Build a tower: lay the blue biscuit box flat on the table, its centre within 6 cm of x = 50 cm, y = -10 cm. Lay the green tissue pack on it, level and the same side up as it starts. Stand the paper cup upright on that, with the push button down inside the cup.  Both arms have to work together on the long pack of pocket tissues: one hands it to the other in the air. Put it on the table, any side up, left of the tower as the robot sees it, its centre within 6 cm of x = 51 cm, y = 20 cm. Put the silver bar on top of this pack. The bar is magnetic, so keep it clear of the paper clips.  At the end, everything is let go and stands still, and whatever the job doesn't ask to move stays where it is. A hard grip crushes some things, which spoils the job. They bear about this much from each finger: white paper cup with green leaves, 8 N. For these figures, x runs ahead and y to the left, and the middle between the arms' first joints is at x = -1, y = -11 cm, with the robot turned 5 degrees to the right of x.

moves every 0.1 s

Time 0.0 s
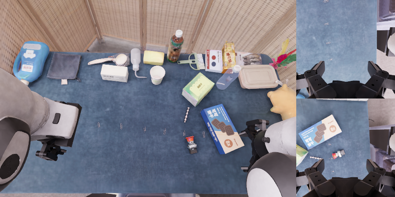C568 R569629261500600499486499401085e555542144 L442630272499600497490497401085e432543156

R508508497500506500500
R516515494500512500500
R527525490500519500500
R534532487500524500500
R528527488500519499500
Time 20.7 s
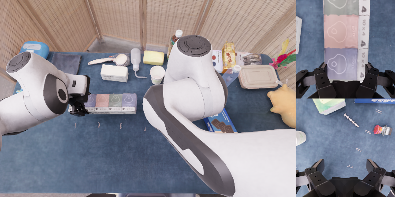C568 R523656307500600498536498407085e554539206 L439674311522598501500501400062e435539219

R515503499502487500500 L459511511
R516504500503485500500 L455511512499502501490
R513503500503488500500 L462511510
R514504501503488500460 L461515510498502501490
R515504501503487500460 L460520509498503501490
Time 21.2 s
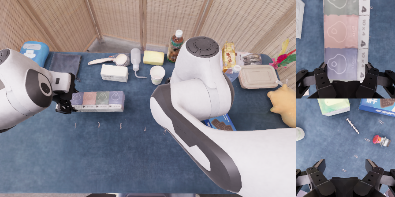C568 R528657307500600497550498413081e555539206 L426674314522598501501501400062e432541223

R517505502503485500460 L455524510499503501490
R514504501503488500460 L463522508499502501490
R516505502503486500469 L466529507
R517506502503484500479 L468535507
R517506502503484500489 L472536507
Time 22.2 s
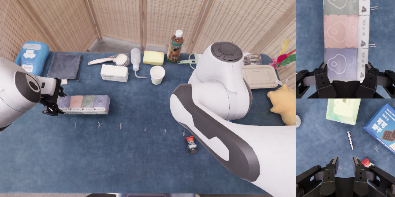C568 R543662308499600498585499448030e558540208 L407688316522597498499498400062e426548236

R527532505502474500500 L494511506
R520542504502481499500 L495509504
R513548504502487499500 L497507502
R508550504503491499500 L499504501
R504537503503494499500
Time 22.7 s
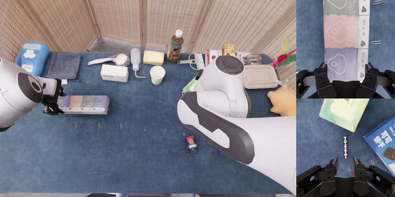C568 R550677308498600498594501465030e561543215 L406691317521598499499500400062e426550238

R502532503503496498500
R502527504503497498500
R501525504503498498500
R501523504502499498500
R500521504
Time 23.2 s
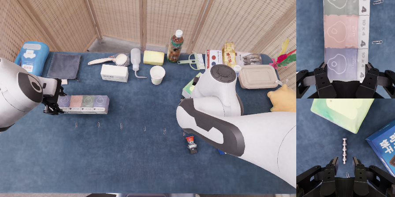C568 R550687308499600497595500468030e562547222 L406691317521598500499500400062e426550239

R500515504503500498500
R499512505503501498500
R499510506503501498500
R498510505503501498500
R498511505503501498500
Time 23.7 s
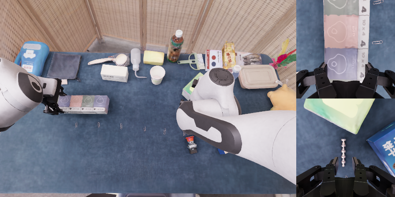C568 R551690307499600497595501469030e563549224 L406691317521598500499500400062e426550239

R498512505503501498500
R498510505503501498500
R498507505503501498500
R497505506503501498500
R497503506503501498500
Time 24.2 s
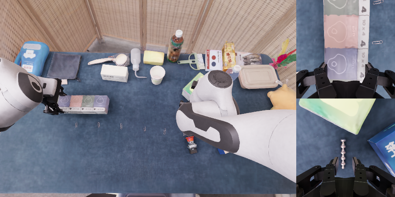C568 R551693307499600498595501469030e563550226 L406691317521598500499500400062e426550239

R497502506503501498500
R498502506502501498500
R498502506502501498500
R498502505
R498501503
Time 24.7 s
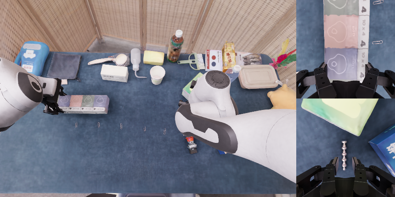C568 R550694308500600499595500468030e562550227 L406691317521598500499500400062e426550238

R499501502
L500500498
L500500498
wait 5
R500504499 L500505500
R500508499 L500510500
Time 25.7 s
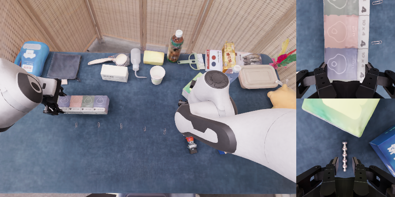C568 R550694309500600500595499468030e562551227 L406691317521598500499500400062e426550238

R499512500 L500514500
R499514500 L500518501
R499515501 L499519503
R499514501 L498520504
R500511502 L497518505
